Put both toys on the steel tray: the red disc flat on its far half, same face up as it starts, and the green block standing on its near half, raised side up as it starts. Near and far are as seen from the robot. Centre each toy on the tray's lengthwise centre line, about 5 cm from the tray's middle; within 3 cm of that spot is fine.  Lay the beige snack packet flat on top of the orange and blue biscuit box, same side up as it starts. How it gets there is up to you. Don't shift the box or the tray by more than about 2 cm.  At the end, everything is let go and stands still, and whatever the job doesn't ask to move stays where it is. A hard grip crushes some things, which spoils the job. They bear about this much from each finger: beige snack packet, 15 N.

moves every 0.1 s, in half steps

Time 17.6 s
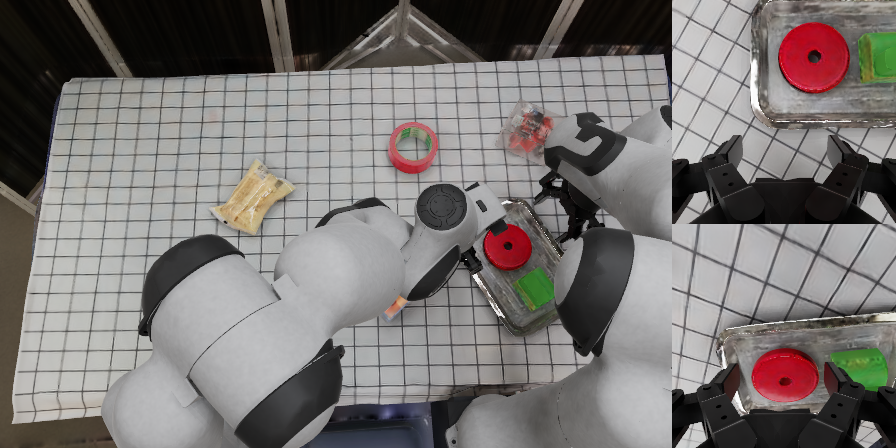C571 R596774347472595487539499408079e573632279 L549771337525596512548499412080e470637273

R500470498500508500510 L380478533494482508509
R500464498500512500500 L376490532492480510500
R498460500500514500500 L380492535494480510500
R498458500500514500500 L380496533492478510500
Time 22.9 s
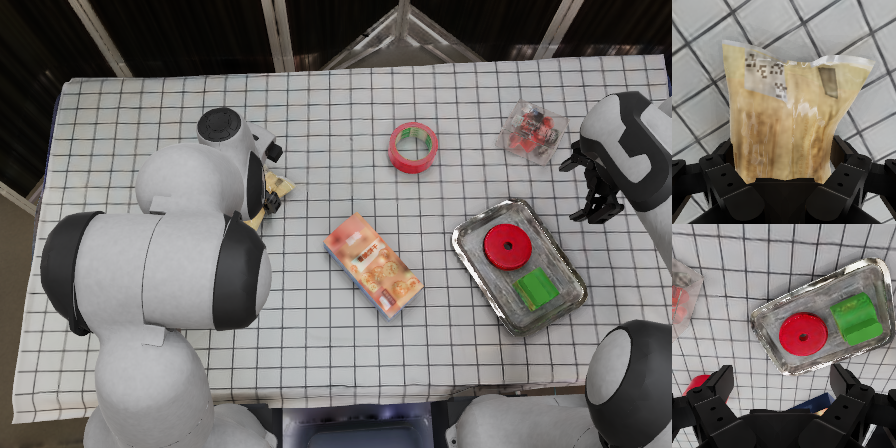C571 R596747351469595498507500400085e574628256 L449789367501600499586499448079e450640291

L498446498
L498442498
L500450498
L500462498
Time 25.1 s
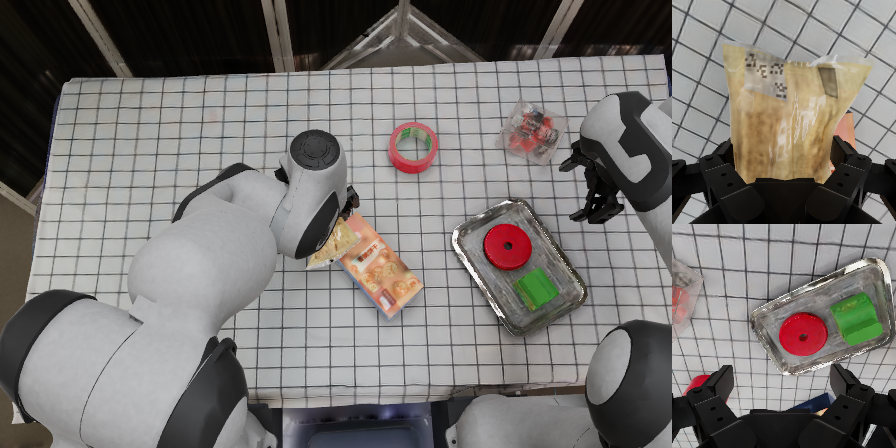C571 R596747351469595498507500400085e574628256 L490767342500600499584500555079e449629264

L597510440502446500500
L589516446500458500500
L570528457500478500500
L562534467
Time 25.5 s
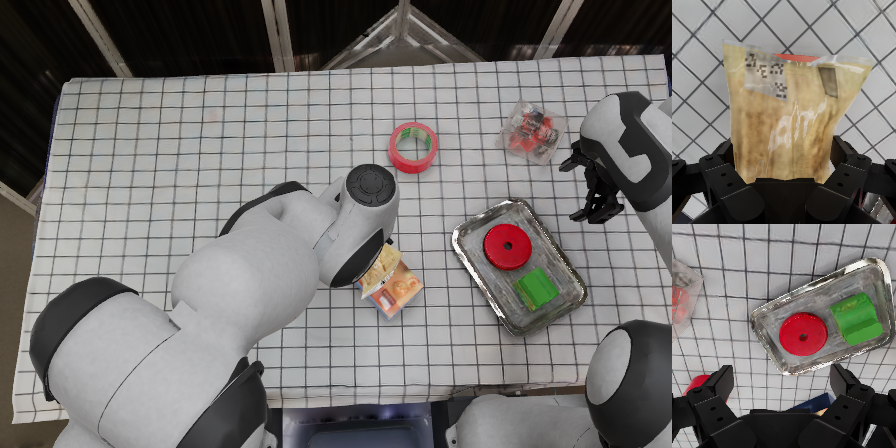C571 R596747351469595498507500400085e574628256 L507772331500600500568500573079e454630265

L539540480
L520544491
L504536500
L502528500
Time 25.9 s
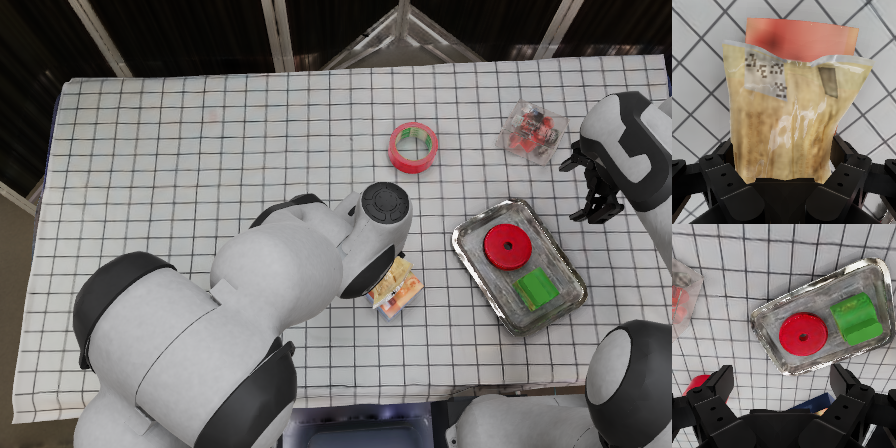C571 R596747351469595498507500400085e574628256 L511780329500600500568500573079e460633270

L502508500
hold
hold
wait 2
L500498500500500500506
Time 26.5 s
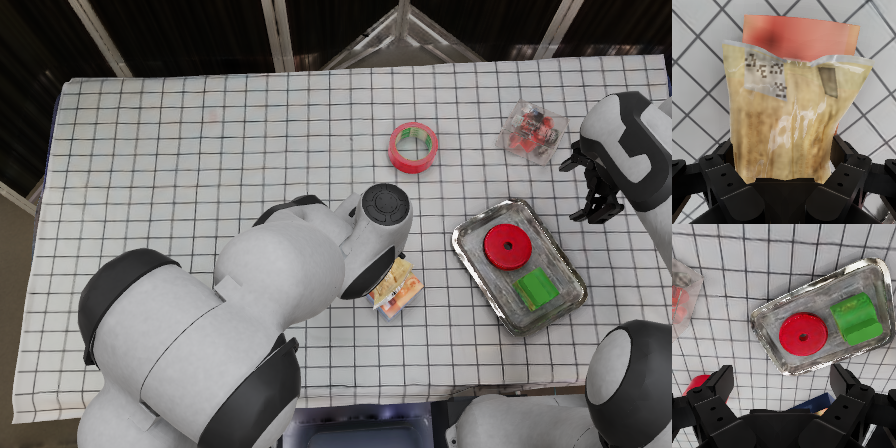C571 R596747351469595498507500400085e574628256 L511781329500600500568500573080e461633271

L500498500500500500506
hold
L498498500
L500488500
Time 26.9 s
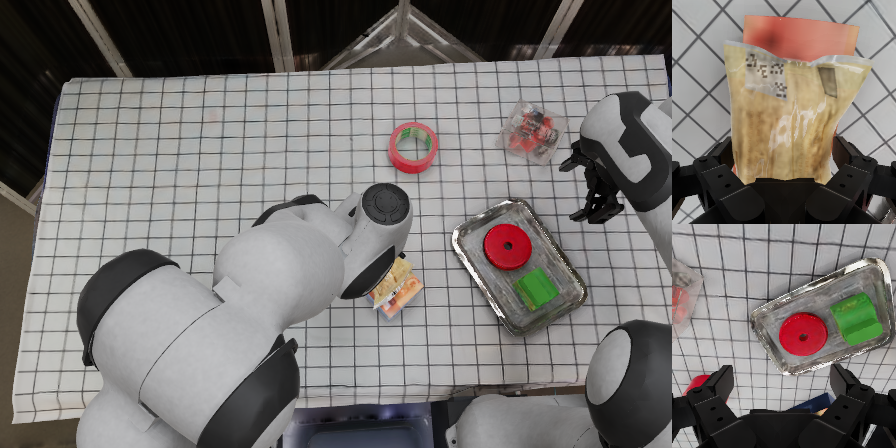C571 R596747351469595498507500400085e574628256 L511780329500600500568500573085e461633271

L500476500
L500456500
L498444498
L498428498
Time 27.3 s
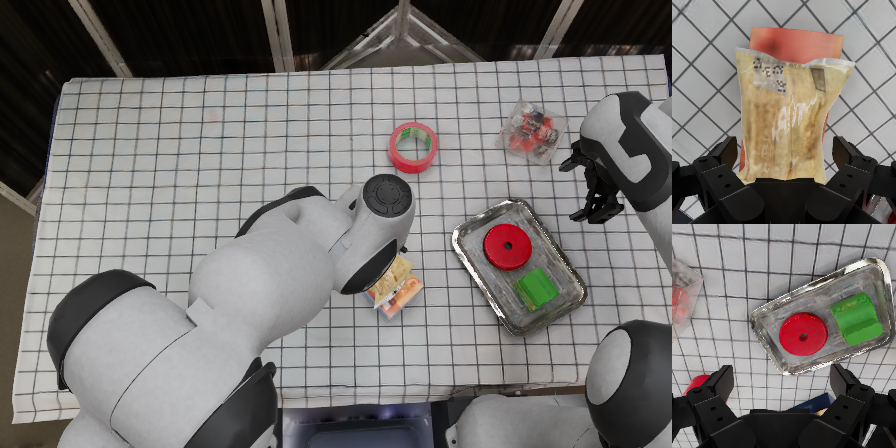C571 R596747351469595498507500400085e574628256 L511770330500600500568500573085e455630264

L500418498
L500412498
L500414498
L500438498
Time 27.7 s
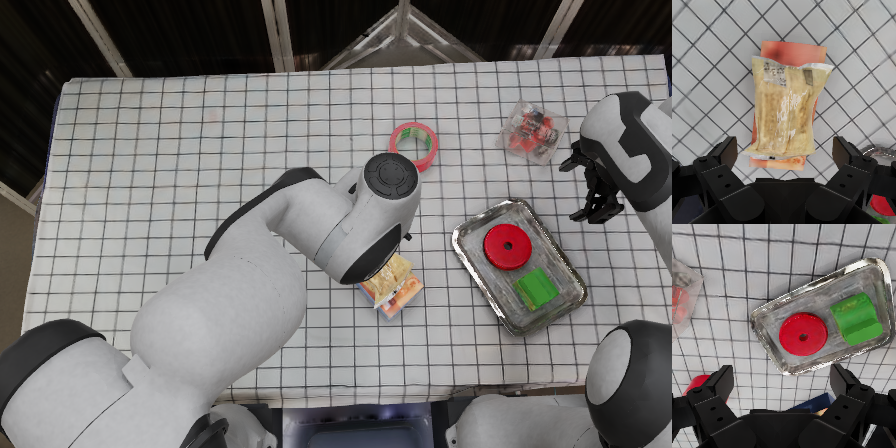C571 R596747351469595498507500400085e574628256 L511752330500600501568499573085e446627253

L502460498
L502488498
hold
hold
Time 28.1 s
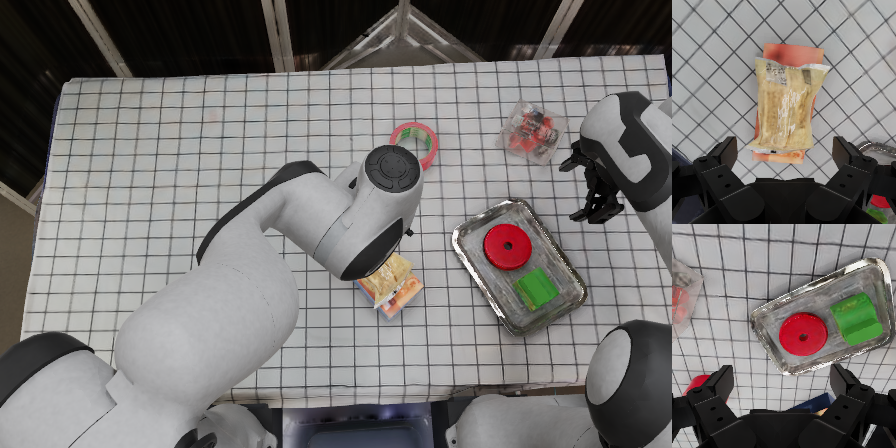C571 R596747351469595498507500400085e574628256 L511749330500600501568500573085e444627251

hold
hold
hold
hold
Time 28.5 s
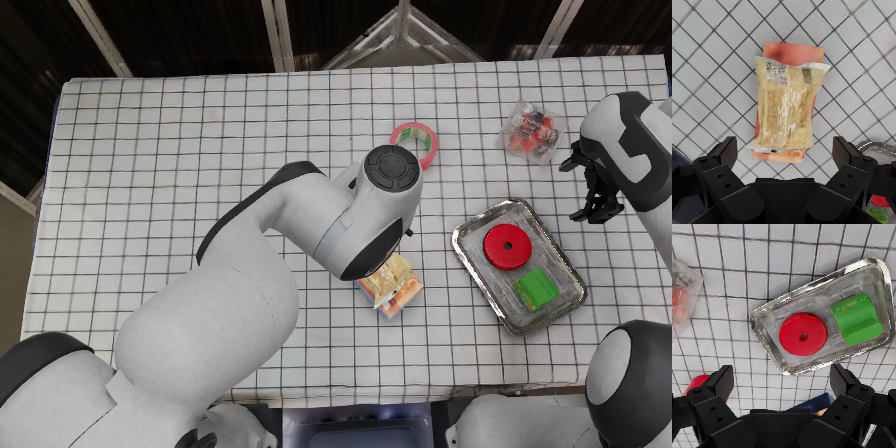C571 R596747351469595498507500400085e574628256 L511749329500600500568500573085e444627251

hold
hold
hold
hold
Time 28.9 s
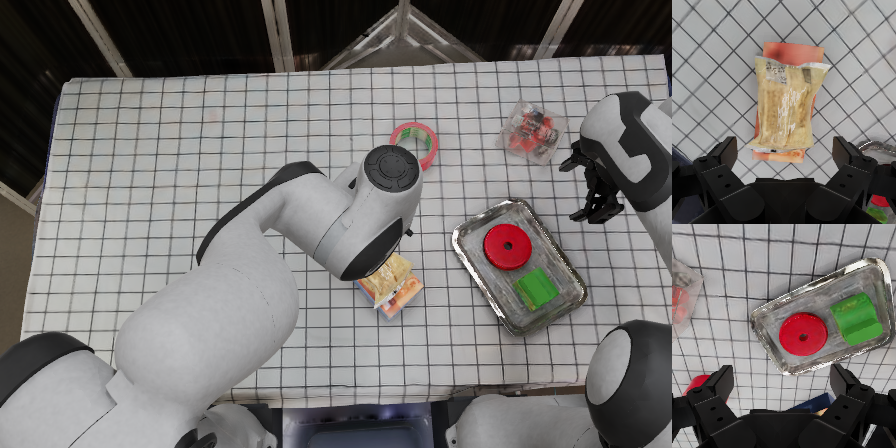C571 R596747351469595498507500400085e574628256 L511749329500600500568500573085e444627251

hold
hold
hold
hold
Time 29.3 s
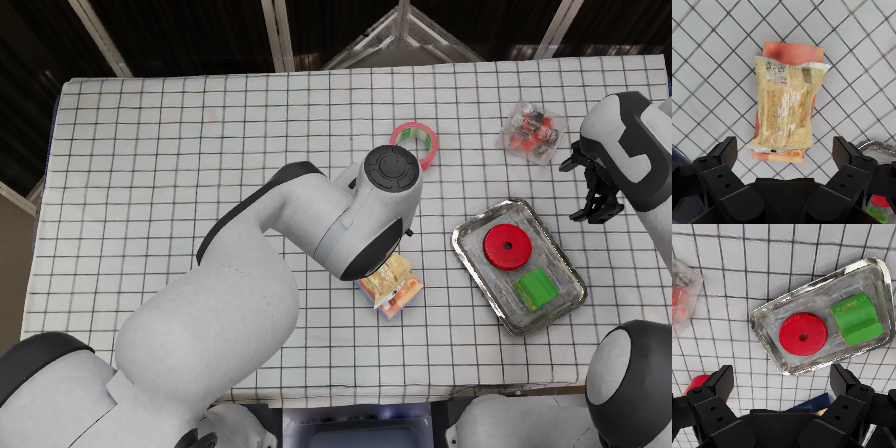C571 R596747351469595498507500400085e574628256 L511749329500600500568500573085e444627251

hold
hold
hold
hold
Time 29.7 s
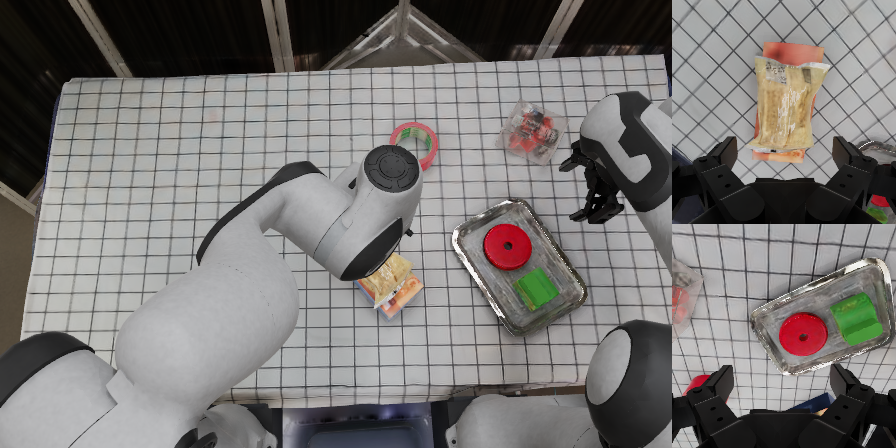C571 R596747351469595498507500400085e574628256 L511749329500600500568500573085e444627251

done
